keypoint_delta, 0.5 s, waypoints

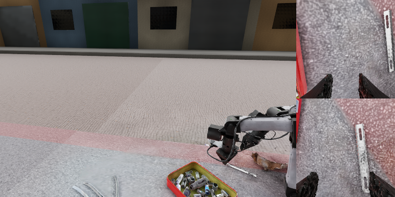R 542 603 833, -49 87 8, 69 33 65, 57. L 411 628 752, 14 97 21, 80 -24 55, 31. Camera 1063, 0 35 94, 100 0 0

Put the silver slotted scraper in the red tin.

R475542490578550504577499529 L506484499501497503506497512
